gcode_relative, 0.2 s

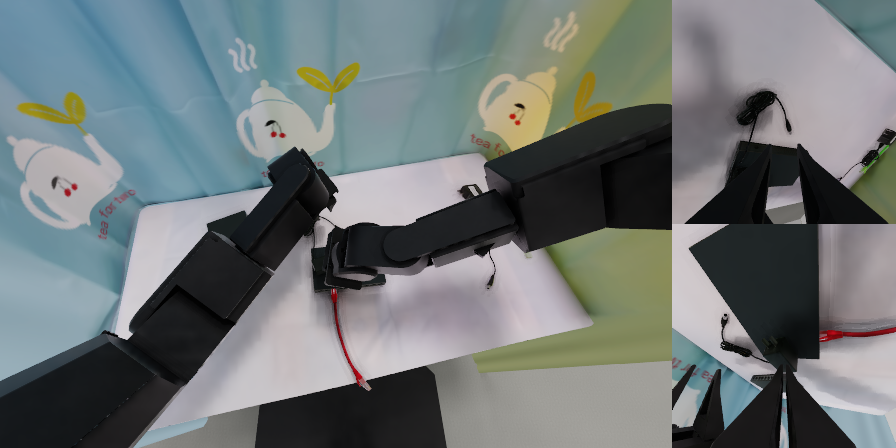R 428 42 74, 24 32 -92, -97 14 -21, 3. L 550 64 82, 13 -25 -96, 51 -81 28, 29. Base. Camera 219 28 593, 51 1 -86, -1 -100 -2

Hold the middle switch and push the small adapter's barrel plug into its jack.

T1 G91 G1 X-13.0 Y-6.4 Z-14.6 A2.8 B1.0 C-3.4 S0.0
T2 G91 G1 X5.4 Y-22.2 Z-2.3 A3.1 B1.1 C2.7 S29.6
M100 (base) 0.0 0.0 -0.2
